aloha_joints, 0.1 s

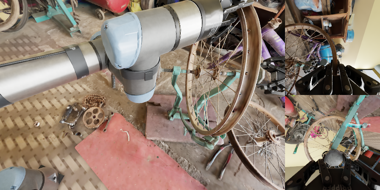R joints -85 -127 -53 -181 170 -30, 587 -265 404, -27 96 0, -84 -23 -48, 62. L joints -122 -103 -85 7 81 -89, 544 -101 616, 75 -66 -3, 1 -3 100, 17. Camera 152 4 751, 54 19 -82, 33 -94 -1
[-2.138, -1.805, -1.486, 0.117, 1.412, -1.551, 0.20, -1.479, -2.221, -0.926, -3.157, 2.964, -0.530, 0.71]

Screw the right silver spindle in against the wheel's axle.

[-2.138, -1.805, -1.486, 0.117, 1.412, -1.551, 0.00, -1.479, -2.223, -0.921, -3.171, 2.967, -0.073, 0.25]
